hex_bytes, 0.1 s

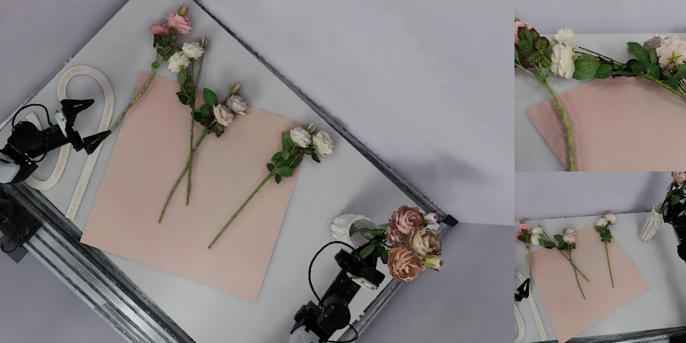R 266 1060 -67, 55 -17 82, -83 -15 53, 2. L -421 1241 243, 85 24 46, 50 -12 -86, 95. Camera 1350, 0 100 8, 100 0 0

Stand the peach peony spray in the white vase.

7F38067FF800800800FFF800800800800800800000
